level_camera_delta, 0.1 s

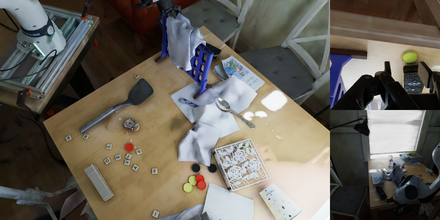R 45 755 801, 37 87 -34, 68 0 73, 47. Camera 820, 0 89 45, 100 0 0

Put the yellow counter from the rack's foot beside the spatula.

R524513498493502493501
